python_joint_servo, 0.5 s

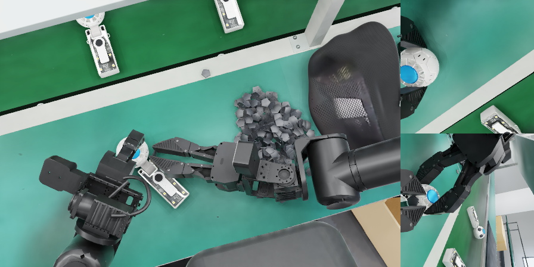R joints -44 -46 108 -109 -49 -23 -18, 308 85 54, 43 86 -26, 85 -49 -19, 18. L joints 21 29 -16 -139 102 4 77, 328 136 31, 39 -21 -89, 68 -58 44, 58. Camera 157 40 1043, 17 -4 -98, -25 -97 0
right.servo_j([-0.770, -0.801, 1.891, -1.910, -0.847, -0.405, -0.317])
right.gripper.move(0.018)
left.servo_j([0.358, 0.512, -0.286, -2.422, 1.783, 0.078, 1.343])
left.gripper.move(0.058)

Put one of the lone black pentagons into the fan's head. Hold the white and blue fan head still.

right.servo_j([-0.771, -0.763, 1.881, -1.878, -0.862, -0.396, -0.317])
right.gripper.move(0.011)
left.gripper.move(0.017)
